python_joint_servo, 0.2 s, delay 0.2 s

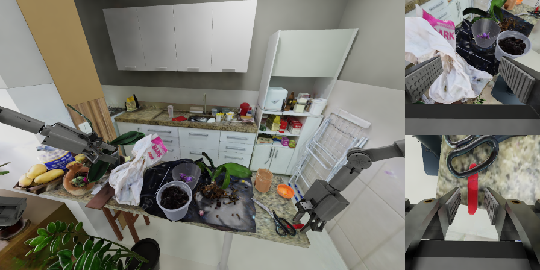R joints -8 24 -21 -109 101 40 -48, 372 -403 21, 0 21 -98, 100 3 0, 35. L joints 41 60 -101 -111 -79 106 3, 507 347 261, 36 -61 -71, -86 -51 -1, 79. Torso joints 316. Base. Camera 51 -2 594, 88 -1 -47, -1 -100 1
right.servo_j([-0.141, 0.413, -0.366, -1.896, 1.768, 0.693, -0.831])
right.gripper.move(0.035)
left.servo_j([0.711, 1.042, -1.770, -1.934, -1.380, 1.849, 0.050])
left.gripper.move(0.079)
torso.move(0.316)
base.move(0.000, 0.000, 0.000)

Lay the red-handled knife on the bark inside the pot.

right.servo_j([-0.152, 0.421, -0.369, -1.894, 1.761, 0.680, -0.827])
right.gripper.move(0.036)
left.gripper.move(0.081)
